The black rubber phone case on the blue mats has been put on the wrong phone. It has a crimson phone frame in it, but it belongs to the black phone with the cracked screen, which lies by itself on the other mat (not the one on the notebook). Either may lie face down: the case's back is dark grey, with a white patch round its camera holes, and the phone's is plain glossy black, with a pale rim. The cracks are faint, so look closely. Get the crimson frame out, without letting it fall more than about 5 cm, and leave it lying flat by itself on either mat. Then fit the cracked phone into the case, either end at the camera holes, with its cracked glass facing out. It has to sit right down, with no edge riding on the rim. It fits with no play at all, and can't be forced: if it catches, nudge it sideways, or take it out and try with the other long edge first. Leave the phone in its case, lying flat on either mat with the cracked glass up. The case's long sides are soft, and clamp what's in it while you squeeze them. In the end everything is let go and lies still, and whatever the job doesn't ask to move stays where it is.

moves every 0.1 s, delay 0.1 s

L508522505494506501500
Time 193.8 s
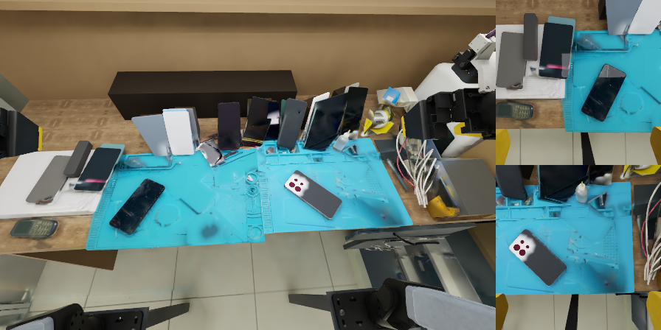C558 R584570309496589545600502506093 L407569294498589546600499507093

L517544509489511502500
L523563513484516504500
L524567517483517505500
L521565519485517506500
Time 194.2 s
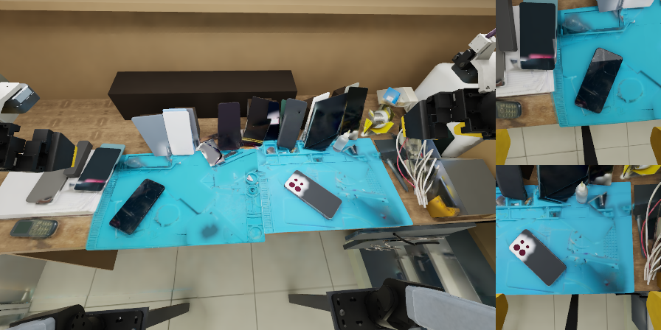C558 R584570309496589545600502506093 L415586296504595530600498493093

L520564520486517506500
L520564519486518506500
L521564519486519506500
L522565517485519506500
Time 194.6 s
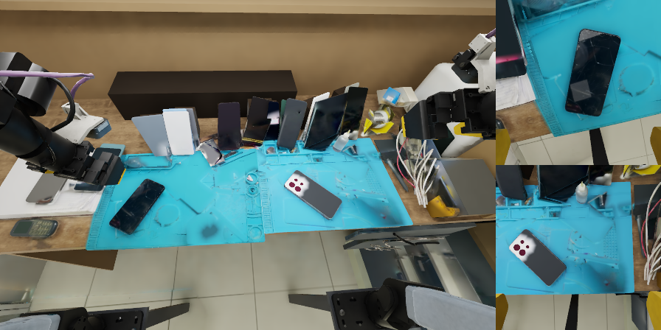C558 R584570309496589545600502506093 L421604301504599514597499478093

L522566516484519506500
L514545510489513504500
L505524504495508503500
L499504499499504502500
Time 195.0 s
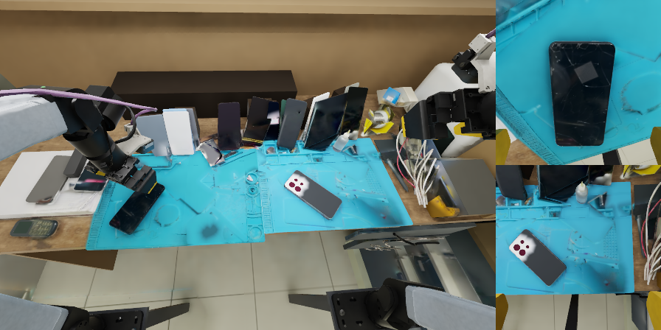C558 R584570309496589545600502506093 L428623306501600499592498462093

L498499496499503502500
L498499494
L498499494
L498499494
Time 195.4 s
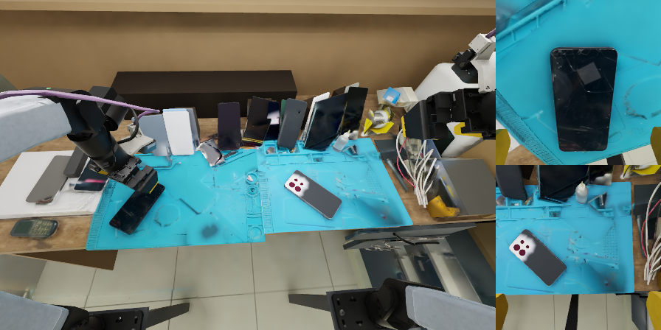C558 R584570309496589545600502506093 L428623307500600500592499460093

L498499494
L499499494
L500499494
L500499494
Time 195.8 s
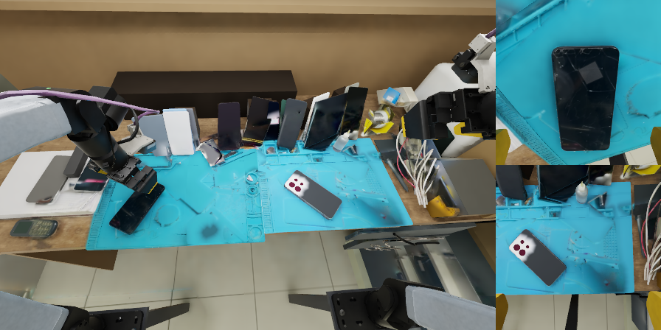C558 R584570309496589545600502506093 L428623307500600500591500459093

L500499495
L500499496
L500499498
hold
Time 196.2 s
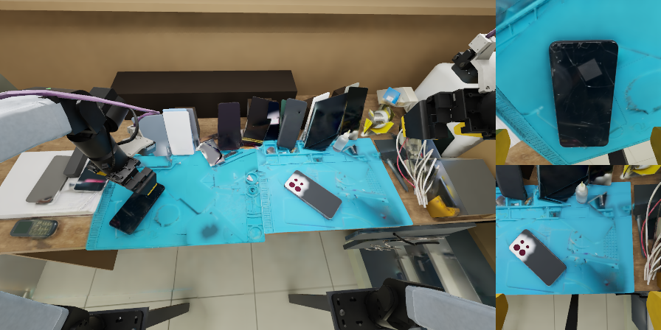C558 R584570309496589545600502506093 L427624306499600497591499459093

hold
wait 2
L497509493
L495519485
L493526483
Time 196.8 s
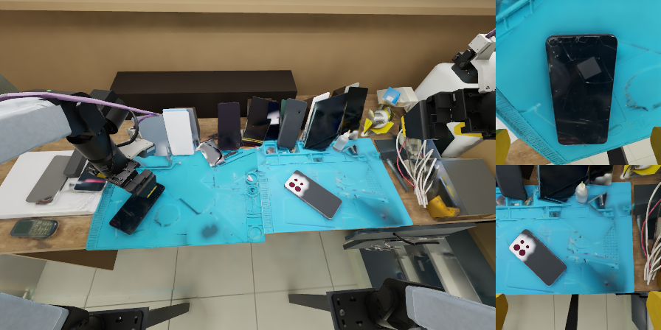C558 R584570309496589545600502506093 L427626301499600494591498459093

L495524492505500499500
L494519502507500499500
L495511509508499499500
L496509511508499499500
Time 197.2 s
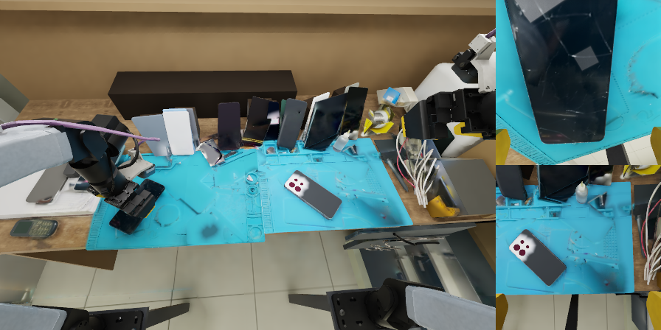C558 R584570309496589545600502506093 L426632294499600492591497458093

L496509510507500499500
L496510507506500499500
L496509507506499499500
L496508507506499499500
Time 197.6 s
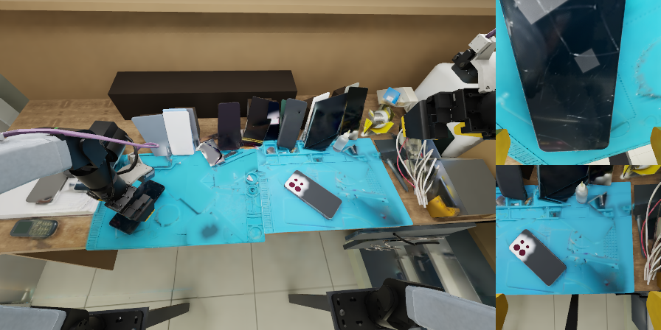C558 R584570309496589545600502506093 L425636293499600493591498458093

L497507507506499499500
L497507508505499499500
L497506508505500499500
L497504510505500499500
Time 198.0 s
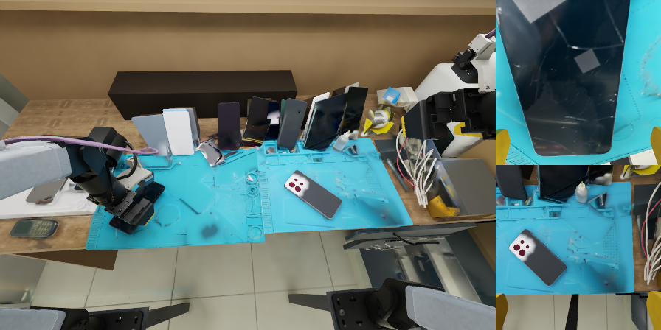C558 R584570309496589545600502506093 L425638291499600494591498458093

L498503510505499499500
L499501511505499499500
L499501510505499499500
L499501510504499499500
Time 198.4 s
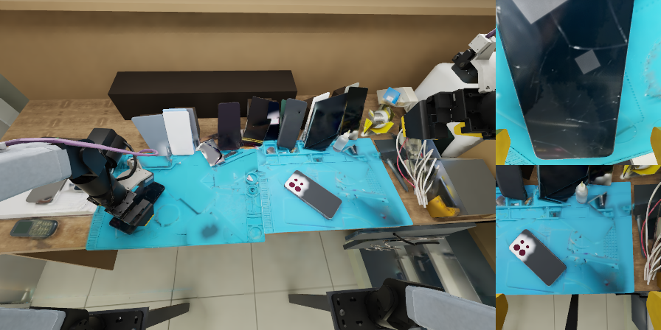C558 R584570309496589545600502506093 L424638291499600495591498458093

L499501510504499499500
L499501509503499500500
L499501506
L500501504
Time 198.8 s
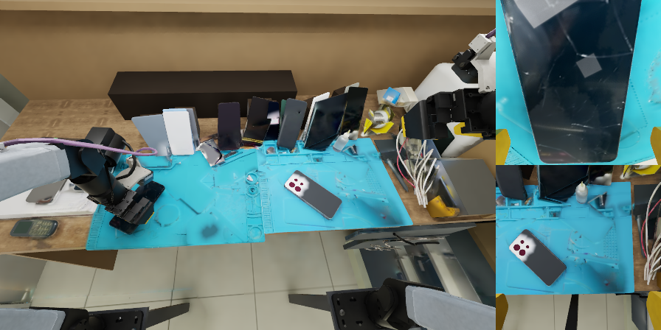C558 R584570309496589545600502506093 L424638293500600498591499459093

L500501502
hold
hold
hold
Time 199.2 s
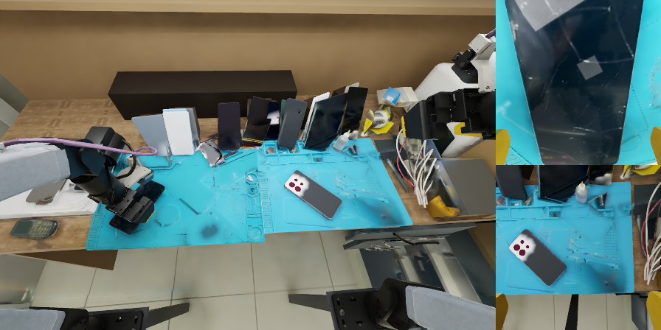C558 R584570309496589545600502506093 L424638294500600499591500459093

L499504500
L499507501500499500500
L499510501
L499513499
L499514496
L499515495497499500500
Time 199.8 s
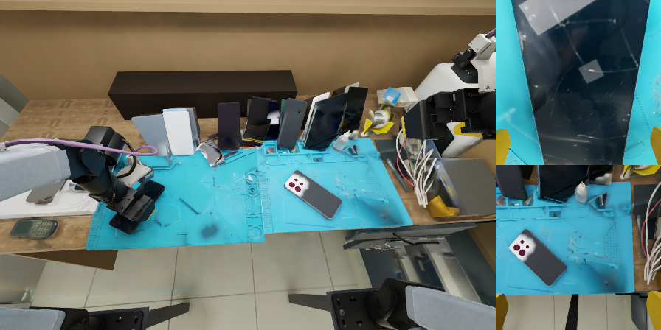C558 R584570309496589545600502506093 L424639295500600501591501459093

L499515495
L500514496
L500511495
L500509495
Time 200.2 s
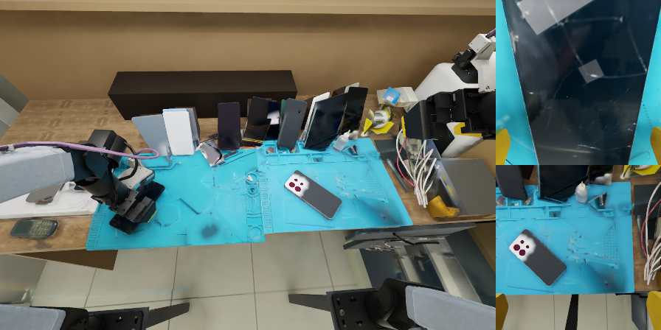C558 R584570309496589545600502506093 L424641295500600500591501459093

L500507495
L500507494
L500507494
L500506494
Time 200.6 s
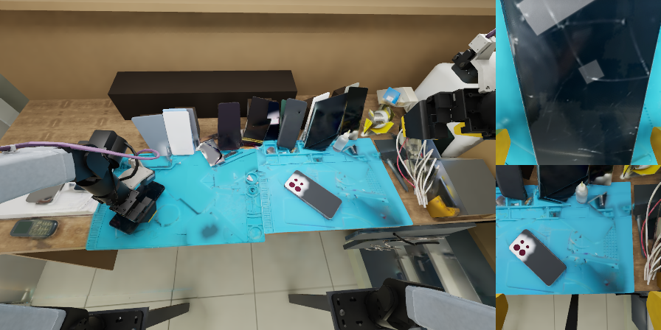C558 R584570309496589545600502506093 L424642295500600500591500459093

L500504496
L500502499
hold
hold
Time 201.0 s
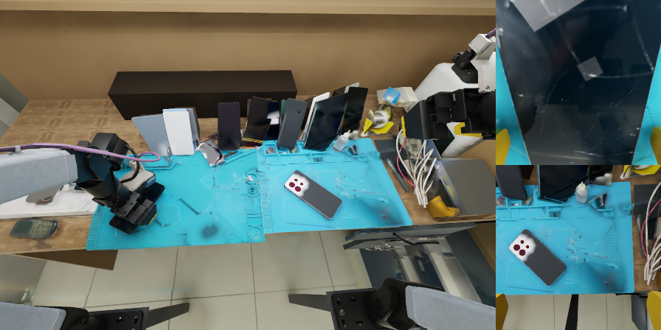C558 R584570309496589545600502506093 L424643294500600498591500459093

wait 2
L500500500500500500494
L500500500500500500494
L500500500500500500487
L500500500500500500487
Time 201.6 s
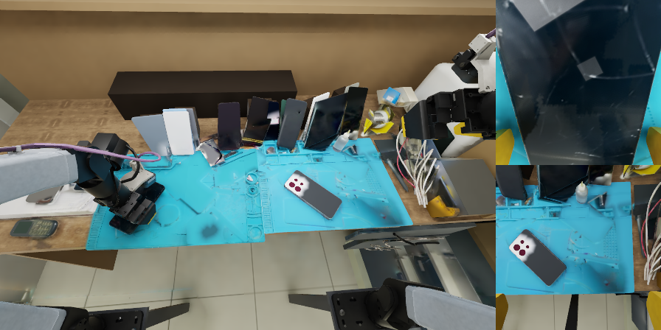C558 R584570309496589545600502506093 L424643294500600498591500459086

L500500500500500500487
L500500500500500500487
L500500500500500500487
L500500500500500500487
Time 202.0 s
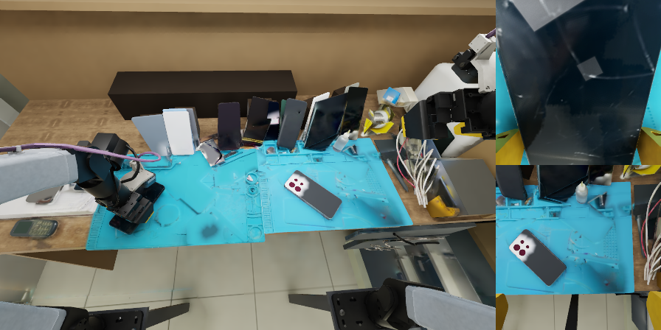C558 R584570309496589545600502506093 L424643294500600498591500459072

L500500500500500500494
L500500500500500500494
R479510500499496511500 L501481500500500499494
R458520500498491522500 L503462500500500498504
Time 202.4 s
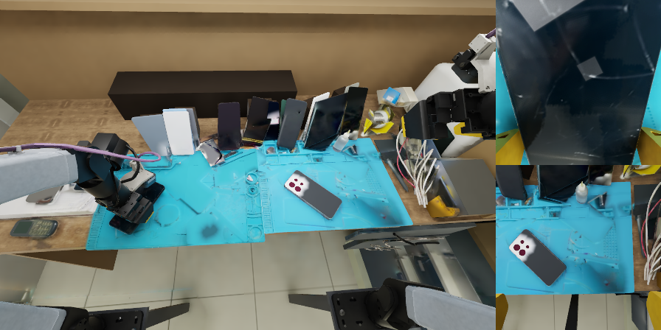C558 R583570309495589545600502507093 L424643294500600498591500459072

R440528501498487532500 L519451501500499488500
R429525502500485538500 L534444504503497479500
R425519504502485541500 L552446504504496468500
R423515505503486543500 L564450500503496461500
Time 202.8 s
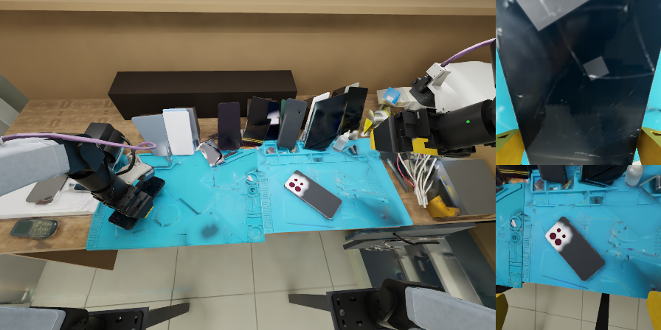C558 R569582308468588536595528515093 L428635295509600498592491461072

R423513506503486544500 L571453500502496456500
R423511506503486544500 L575451502504495454500
R426508506501487544500 L578447505505495453500
R428505507499487543500 L580446506506496451500
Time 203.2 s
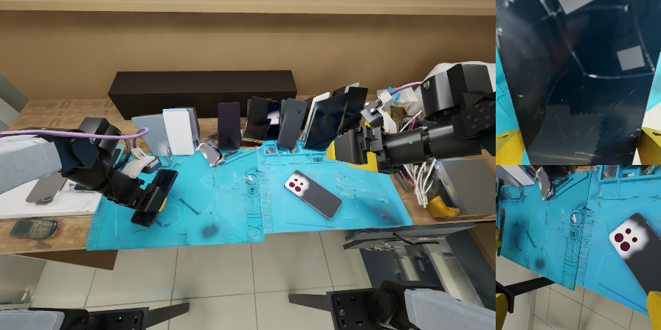C558 R545595307431568525572566523093 L446627295547588500584456469072

R431504507494488542500 L578449505504495451500
R433506508490487542500 L575451506502495451500
R437507506486488540500 L573450508499495451500
R440504505484487540500 L571447511498495451500
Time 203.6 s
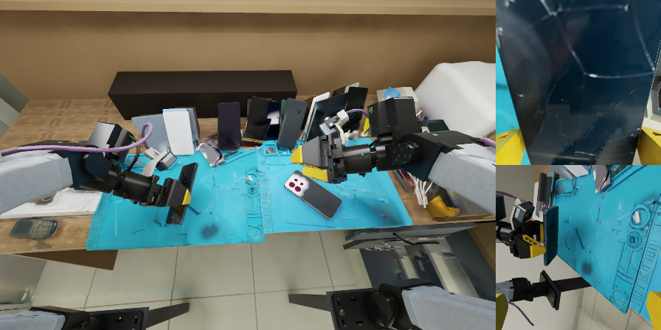C558 R528602308411544513546587519093 L464623294573568502567429478072

R442500504483487539500 L568446512496495451500
R442498503483486539500 L565445512494496451500
R454493500488487532500 L563443512493497451500
R465492494491488526500 L566444512491498450500
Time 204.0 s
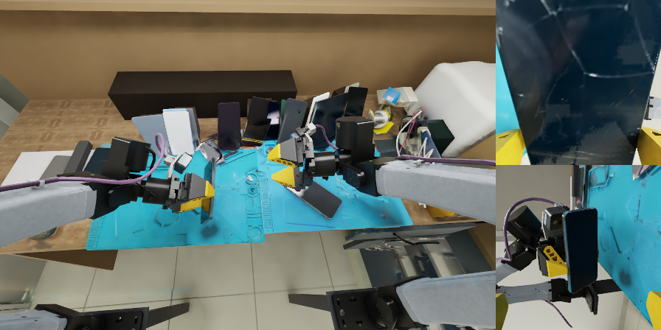C558 R513608312402518503518598503093 L482618296593537508537407495072

R474490489494489520500 L554450506494500457500
R483487486498491515500 L544451500497502464500
R491485487501493510500 L534450495502504469500
R497484490504495507500 L524451493506504475500
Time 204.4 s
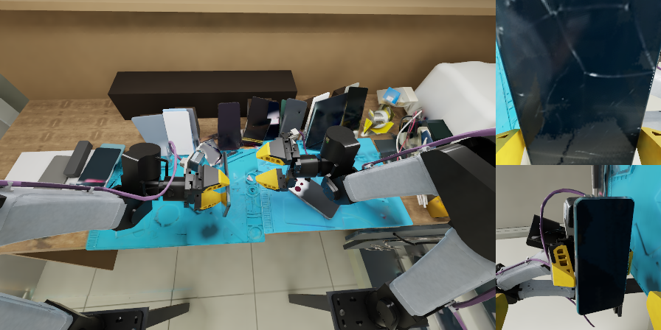C558 R506608311400504497504600496093 L492617300598518510517402509072

R499490493504496504500 L516454494510504481500
R499496493502496502500 L509458496513504486500
R499501493501496501500 L506465498513504490500
R499502493500497501500 L505473496512504493500
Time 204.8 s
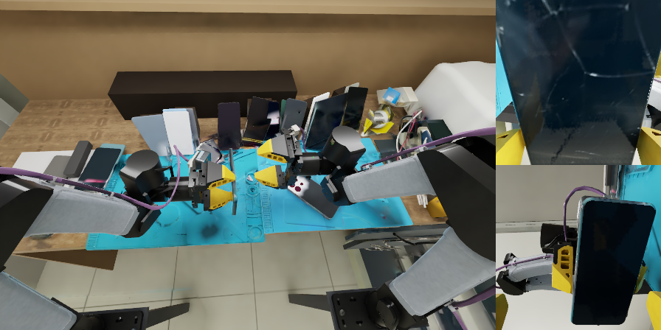C558 R506604310400500495501600499093 L494611299599507510505401510072

R499503495 L505478496511504494500
R499503496 L505480496512504495500
R499502497 L504481496511503495500
L504485497509503496500
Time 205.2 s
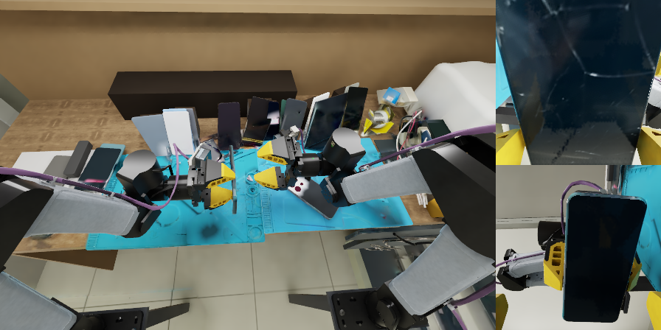C558 R506605309400500493500600499093 L495609299600504509503400508072

L502488500507501497500
L501492501505500498500
L501495503
L501497503
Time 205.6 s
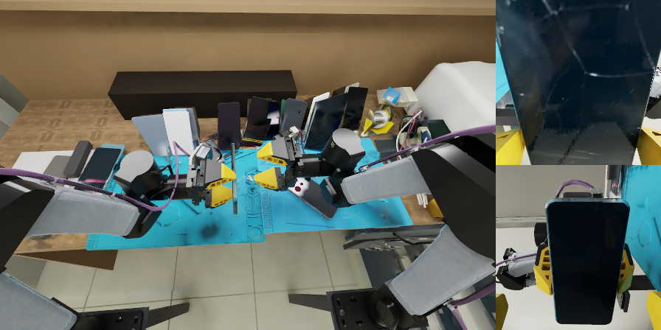C558 R506605309400500493500600499093 L495606298600501507500400501072

L501498503
L501499503
L500499502
hold
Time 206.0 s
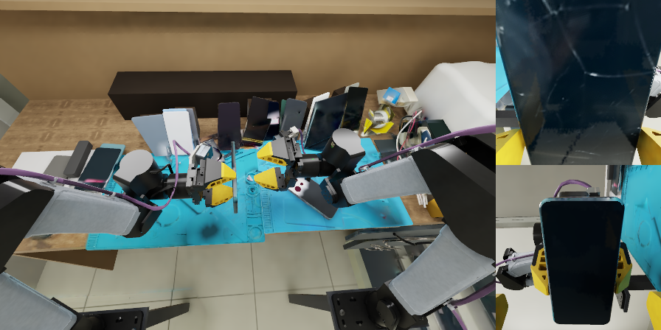C558 R506605309400500493500600499093 L496606298600500507500400500072

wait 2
R492502499
R486502498
R483503498
R488501503
